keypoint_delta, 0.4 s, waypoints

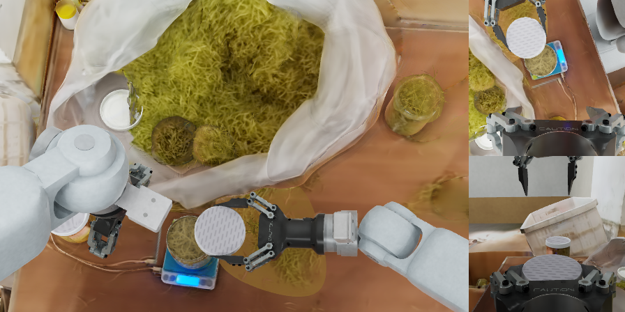R -34 1083 196, -98 20 7, 7 0 100, 87. L -165 980 196, 0 100 1, -43 1 -90, 101. Camera 1250, 0 96 29, 100 0 0

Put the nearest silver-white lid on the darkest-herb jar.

R462509496500501507499501493 L500500500498500496502500504
